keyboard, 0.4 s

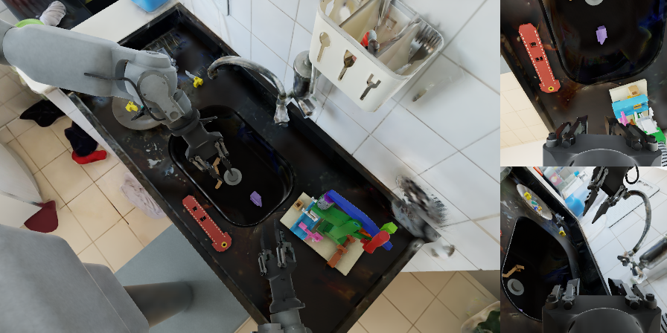R 50 748 113, -15 18 97, 58 -78 23, 46. L -60 702 230, 42 81 -40, 83 -16 54, 28. Camera 1080, 0 94 34, 100 0 0

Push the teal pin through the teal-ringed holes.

L> a36 f15 w24 i6 e2 j3
